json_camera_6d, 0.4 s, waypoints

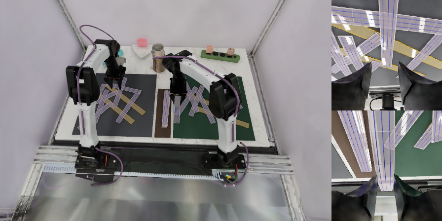R 58 -48 895, 1 50 87, 100 5 -4, 27. L -279 -138 988, 0 50 86, 99 14 -9, 44. Camera 866, -1 -49 -87
{"right": {"position": [0.058, -0.048, 0.895], "rotation": [0.070, -0.864, 0.499, 0.997, 0.055, -0.045], "gripper": 0.027}, "left": {"position": [-0.279, -0.138, 0.988], "rotation": [0.170, -0.851, 0.497, 0.985, 0.144, -0.089], "gripper": 0.044}}

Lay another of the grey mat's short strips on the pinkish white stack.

{"right": {"position": [0.015, -0.060, 0.910], "rotation": [0.086, -0.867, 0.490, 0.996, 0.069, -0.051], "gripper": 0.021}, "left": {"position": [-0.275, -0.117, 1.013], "rotation": [0.168, -0.850, 0.500, 0.986, 0.141, -0.093], "gripper": 0.045}}
